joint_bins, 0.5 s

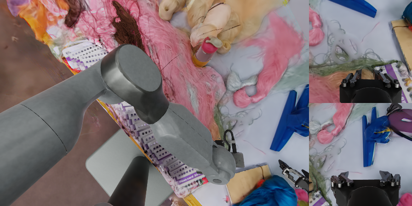R joints 2 25 -65 90 85 -35 8, 529 -311 138, 38 17 -91, 41 -91 0, 89. L joints 8 -81 78 -76 -96 23 -43, 410 -134 29, 37 -28 -89, -60 -80 0, 33. Camera 264 148 760, 8 9 -99, 74 -68 0

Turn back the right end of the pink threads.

128 128 128 128 128 128 128 255 128 128 128 128 129 127 128 0
